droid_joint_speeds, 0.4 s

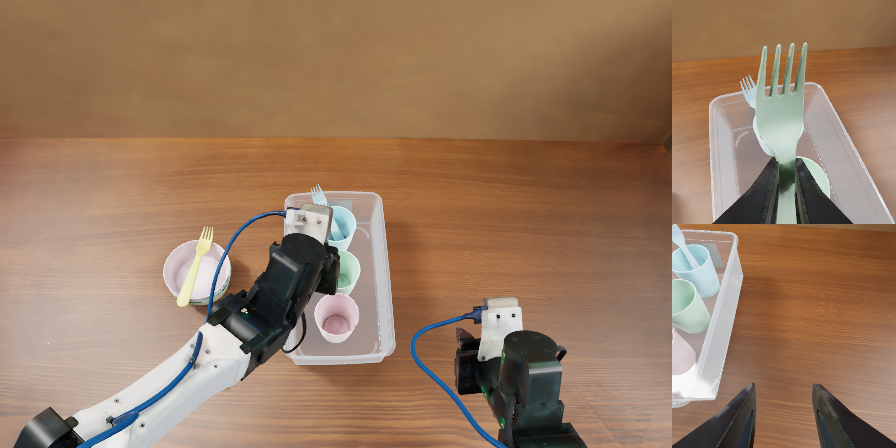R joints 4 40 36 -36 0 -2, 254 -231 190, 76 5 -64, 7 -100 0, 38. L joints -39 92 62 -2 -16 -16, 399 -5 204, 80 -29 -52, -26 -96 13, 11. Camera 37 -8 933, 48 -2 -88, -1 -100 2

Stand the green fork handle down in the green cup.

[0.00, 0.00, 0.00, 0.00, 0.00, 0.00, 0.61, -0.07, 0.53, -0.27, 0.94, -0.10, 0.09, 1.00]
